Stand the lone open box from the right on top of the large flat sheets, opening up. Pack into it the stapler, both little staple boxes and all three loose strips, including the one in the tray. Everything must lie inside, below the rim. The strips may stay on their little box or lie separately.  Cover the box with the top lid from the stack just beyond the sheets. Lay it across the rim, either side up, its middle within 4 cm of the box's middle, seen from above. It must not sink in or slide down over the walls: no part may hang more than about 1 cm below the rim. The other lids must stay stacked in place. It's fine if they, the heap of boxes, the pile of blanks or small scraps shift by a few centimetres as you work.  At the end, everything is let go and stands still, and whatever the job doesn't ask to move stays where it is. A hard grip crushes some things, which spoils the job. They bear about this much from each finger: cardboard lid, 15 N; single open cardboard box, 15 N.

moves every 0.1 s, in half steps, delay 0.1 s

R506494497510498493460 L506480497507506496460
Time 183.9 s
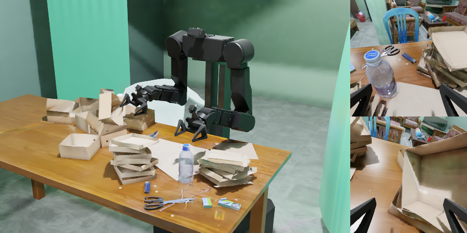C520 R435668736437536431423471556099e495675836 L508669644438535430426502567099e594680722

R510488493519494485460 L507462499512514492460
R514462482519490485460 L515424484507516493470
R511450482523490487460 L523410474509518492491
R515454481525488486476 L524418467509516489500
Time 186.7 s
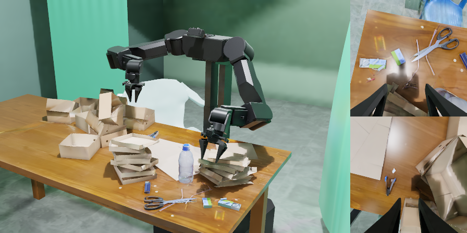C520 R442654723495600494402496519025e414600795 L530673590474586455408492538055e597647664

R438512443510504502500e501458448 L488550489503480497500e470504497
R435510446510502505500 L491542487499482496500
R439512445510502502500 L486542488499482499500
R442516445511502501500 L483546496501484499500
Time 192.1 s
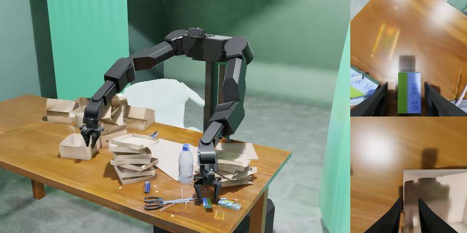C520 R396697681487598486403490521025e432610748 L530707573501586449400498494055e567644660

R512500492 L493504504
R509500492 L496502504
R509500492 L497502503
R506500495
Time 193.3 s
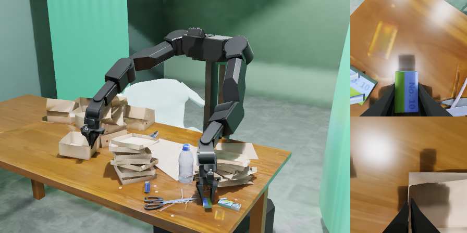C520 R397697679487598485402489519002e433610747 L529707573500586449400497495030e566644660

R496498501 L500500500500500500495
R496498501 L500500500500500500505
R497498503
R497500503 L500478503501502501500
L500456506501506501500
R498492483497500500500 L503432497494510500500
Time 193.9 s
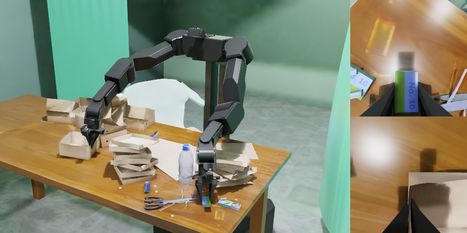C520 R397697680486598485402489519002e433610746 L525704576496588453400494496030e568644660

R498484464493500501500 L523426493493508495500
R502460458490498504500 L532418487492508497500
R521440454491492502500 L525418488492510497500
R530418459492486500500 L520424498493512495500
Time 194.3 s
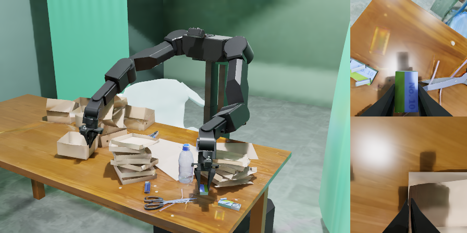C520 R397693675486597482402489517002e433607746 L526691577492588453400492502030e574646660

R524412470493486501500 L518430502494512497500
R522416483494488500500 L521434508494514497500
R529422484496488498500 L525438513494514497500
R541422479496484498500e477466529 L523442520494518497500
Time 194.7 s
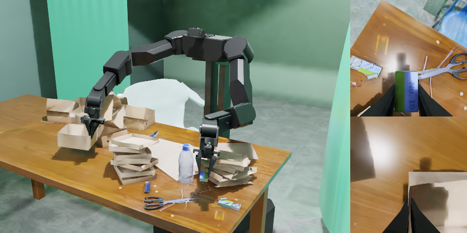C520 R400679673486597480401488511002e429599750 L526679580487588454401491511030e581645660

R545420478493484498500e480468529 L520448525496520498500
R550424481492486497500 L520454531499520499500
R553426490494486500500 L522458534499522499500
R564434490493486498500 L522462537497522500500
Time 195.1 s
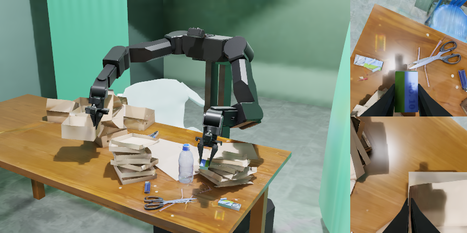C520 R407666672488597477401488503002e425593755 L526670587478588458404488526030e589645661

R574442492494484497500 L525468539497522500500
R579454498496486498500 L525472539497522500500
R582458501496488498500 L525472537497520500500e568474501
R585464504496486498500e491498519 L525474537497520500500e568466498
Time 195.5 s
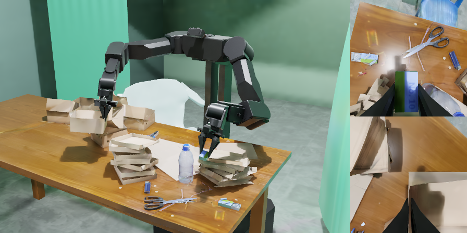C520 R420659673490596476401488497002e423589759 L526665596467588465410482540030e598644662

R585468504496486498500e492504515 L531476531495520494500
R586474506496488498500 L522486539499520499500
R587486513499488499500 L516490542500520500500
R587484513499488499500 L521484535499518499500e555460499
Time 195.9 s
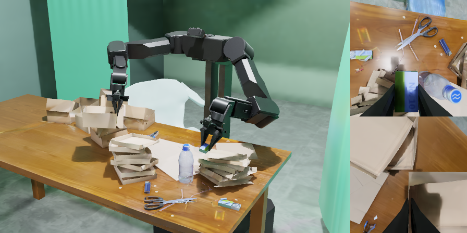C520 R435654674492596474401489491002e422588761 L528663604462588470417482553030e607640662

R584480513499488499500 L524476527497516497500e557448492
R584480510496488498500 L533482524495516491500
R586480509496486498500 L515486532499516499500
R590482507497484500500 L512496535500516497500
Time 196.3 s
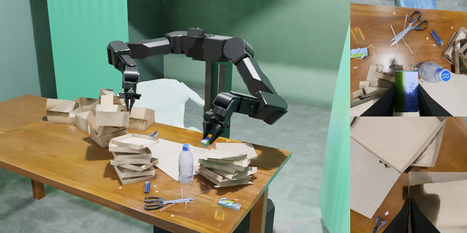C520 R448653678494596474401490487002e422588761 L529658610457587475424481562030e615635662

R590482507497486500500 L520492528500514497500e543456496
R597486506497484500500 L522486515499510499500e544446492
R599490508499482499500 L531492510493508490500
R596496510500482500500 L513494515497508497500
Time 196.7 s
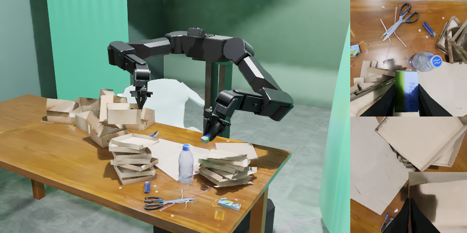C520 R462651681495596473402490481002e424588758 L531657614455587479429479567030e620630662

R594500512500482500500 L507496520499510499500
R596506513500482500500 L514498512499508496500e526462496
R594512517501482499500 L518500508499506496500e526456493
R592520522503482497500e528500456 L522500504495504491500
